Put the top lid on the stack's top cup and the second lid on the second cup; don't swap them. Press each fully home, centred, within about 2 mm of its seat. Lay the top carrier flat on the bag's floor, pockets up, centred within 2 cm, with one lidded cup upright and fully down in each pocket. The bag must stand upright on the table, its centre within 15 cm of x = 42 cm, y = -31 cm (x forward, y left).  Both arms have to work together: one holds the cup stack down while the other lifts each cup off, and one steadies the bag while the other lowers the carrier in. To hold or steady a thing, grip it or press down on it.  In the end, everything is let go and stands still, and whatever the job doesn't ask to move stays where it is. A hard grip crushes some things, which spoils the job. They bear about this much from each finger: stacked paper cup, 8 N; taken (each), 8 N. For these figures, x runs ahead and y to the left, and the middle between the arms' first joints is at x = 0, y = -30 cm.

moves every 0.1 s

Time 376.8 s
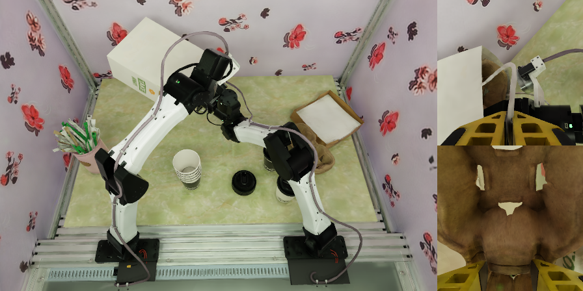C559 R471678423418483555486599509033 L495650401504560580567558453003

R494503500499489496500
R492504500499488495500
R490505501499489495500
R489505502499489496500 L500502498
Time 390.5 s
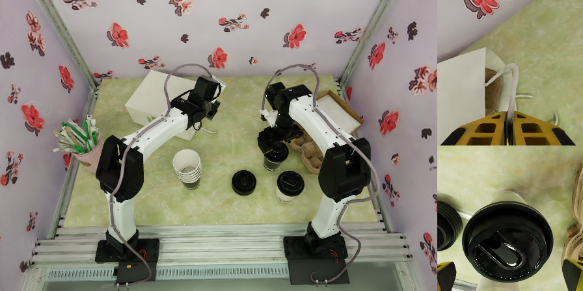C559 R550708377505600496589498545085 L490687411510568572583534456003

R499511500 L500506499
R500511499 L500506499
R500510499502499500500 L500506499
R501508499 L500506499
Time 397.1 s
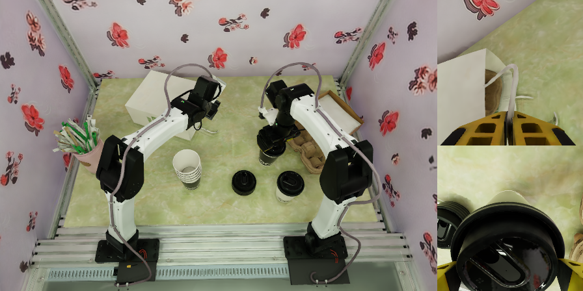C559 R546705378496600498588505548074 L490687412510568573584534457003

R478484540518495524500 L499506497
R479482541520495525500 L499506497
R479481538520494525500 L499506497
R479481535520493525500 L499506497
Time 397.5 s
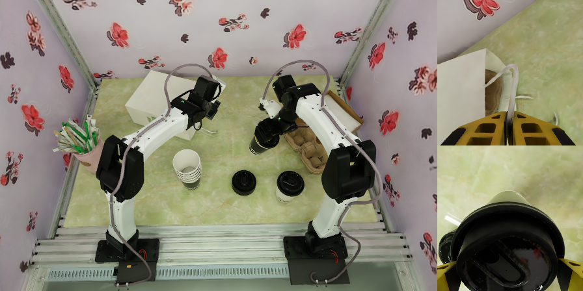C559 R542704386477597508585516550074 L490687412510568573584534457003

R479477534521493525500 L499506497
R479474534523493525500 L499506497
R479472535524492525500 L499506497
R479470535524492525500 L499506497
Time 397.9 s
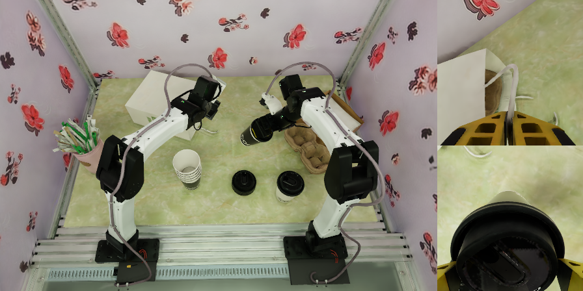C559 R538702392459590517580526554074 L490687412510568573584534457003

R480469536525492526500 L499506497
R480469536525492526500 L499506497
R480469537526492526500 L499506497
R480468539527492525500 L499506497
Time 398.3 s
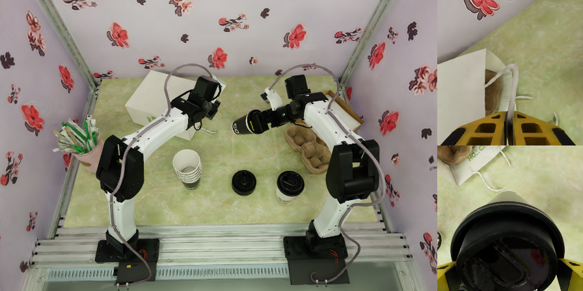C559 R534699399442577527572533561074 L490687412510568573584534457003

R480471540526492525500 L499506497
R480474540525492525500 L499506497
R481484540523492524500 L499506497
R483491538521492523500 L499506497
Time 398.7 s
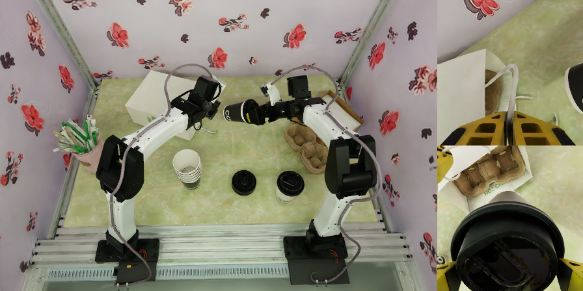C559 R529697408428560535563536569074 L490687412510568573584534457003

R484494536520492521500 L499506497
R485494534520492520500 L499506497
R485494532520492519500 L499506497
R485494529520493518500 L499506497
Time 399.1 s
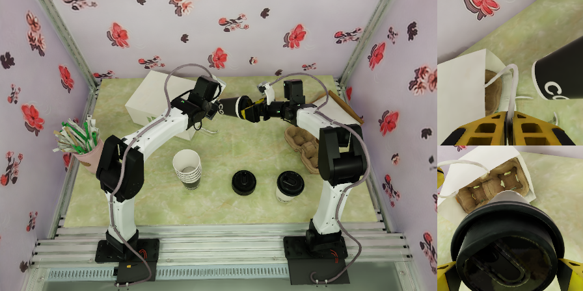C559 R525702416419547536555538574074 L490687412510568573584534457003

R485499524517494515500 L499506497
R486500518514494512500 L499506497
R487500514512495509500 L499506497
R489497510511495508500 L499506497
